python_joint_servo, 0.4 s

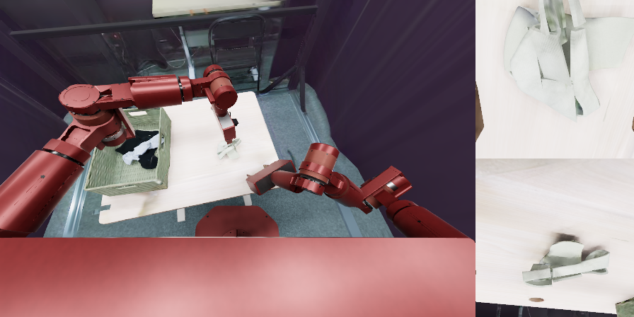R joints 137 -84 -142 -115 30 107 -143, 301 -79 121, 44 27 -86, -53 85 0, 69. L joints 4 102 12 -55 -93 75 1, 468 45 127, 2 -5 -100, -93 -37 0, 62. Base. Head 0 64. Camera 80 -1 701, 44 0 -90, 0 -100 0
right.servo_j([2.392, -1.474, -2.473, -2.005, 0.525, 1.874, -2.502])
right.gripper.move(0.069)
left.servo_j([0.076, 1.785, 0.213, -0.959, -1.624, 1.311, 0.020])
left.gripper.move(0.062)
base.move(0.000, 0.000, 0.000)
head.move(0.000, 1.120)

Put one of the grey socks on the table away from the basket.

left.servo_j([0.074, 1.779, 0.216, -0.966, -1.629, 1.309, 0.020])
left.gripper.move(0.063)
base.move(0.000, 0.000, -0.001)
